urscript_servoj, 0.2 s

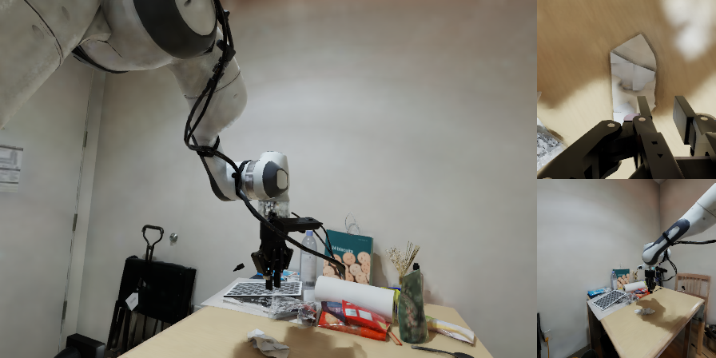R joints -11 25 5 -102 -6 129 -65, 652 -76 180, 1 -4 -100, -89 45 -3, 25. Camera -22 -312 396, 93 36 9, 36 -93 5
servoj([-0.1905, 0.4311, 0.0956, -1.7874, -0.0987, 2.2445, -1.1391])
rq_move(184)

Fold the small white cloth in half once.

servoj([-0.2051, 0.4950, 0.1155, -1.7250, -0.0613, 2.2233, -1.1791])
